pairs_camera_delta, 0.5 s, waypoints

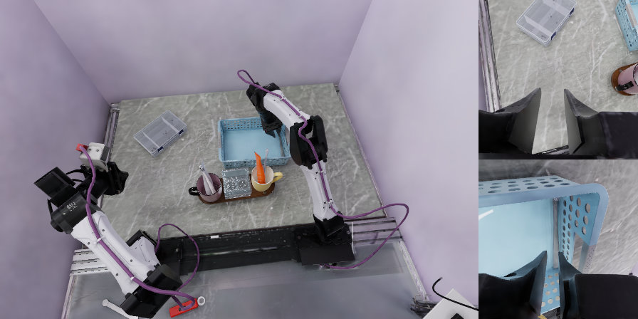R 157 -112 1043, 35 27 90, 93 -23 -29, 16. L -370 42 755, 14 -54 83, 99 11 -9, 34. Camera 940, -2 -47 -88

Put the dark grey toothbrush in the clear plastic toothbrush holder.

R: position x=+24 y=+20 z=+42 rotation rx=+0.2 ry=+0.4 rz=+0.5 grip=-1 | L: rotation rx=-0.1 ry=+0.1 rz=+0.0 grip=+1
